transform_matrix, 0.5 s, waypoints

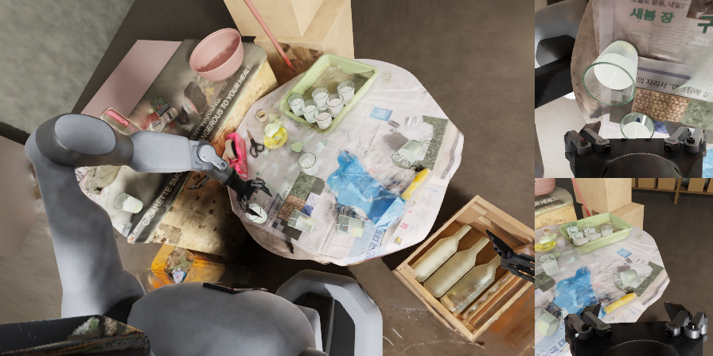R 299 -458 307, 76 29 -58, 35 -94 0, 90. L 364 138 97, -29 -50 -82, 95 -22 -20, 89. Camera 151 -217 868, 36 40 -84, 17 -91 -37
right matrix: 0.545 0.350 0.761 0.299 0.201 -0.937 0.287 -0.458 0.814 -0.004 -0.581 0.307; gripper: 0.090
left matrix: 0.083 0.955 -0.285 0.364 0.838 -0.222 -0.498 0.138 -0.539 -0.197 -0.819 0.097; gripper: 0.089

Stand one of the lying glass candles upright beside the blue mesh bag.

left matrix: 0.135 0.951 -0.279 0.353 0.735 -0.285 -0.615 0.059 -0.664 -0.122 -0.737 0.082; gripper: 0.090
